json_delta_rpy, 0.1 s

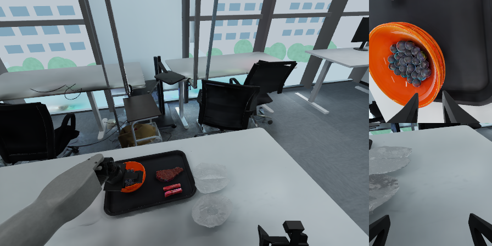R 441 -235 139, 92 1 -38, 0 -100 -3, 89. L 632 320 131, 40 -2 -92, -92 1 -40, 26. Base. Camera 154 58 775, 81 0 -58, 0 -100 0

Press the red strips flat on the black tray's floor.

{"left": {"position": {"x": -12.2, "y": 12.3, "z": 17.7}, "rotation": {"roll": 0.0, "pitch": -0.2, "yaw": -0.1}, "grip": 0.50}}
